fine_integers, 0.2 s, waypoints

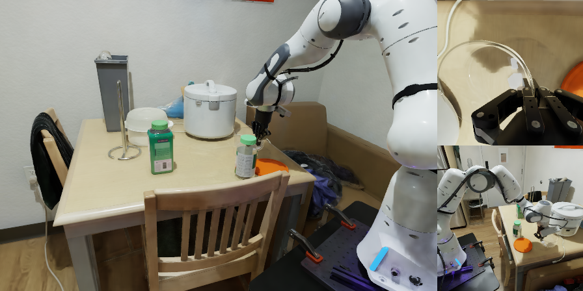R 627 -227 52, 11 -4 -99, -94 31 -11, 8. Camera -59 642 516, 67 -62 -41, -66 -75 6
62681,-22708,5164,-18022,24915,-1433,836

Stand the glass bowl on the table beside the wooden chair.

62988,-22856,4967,-17898,24917,-1445,19
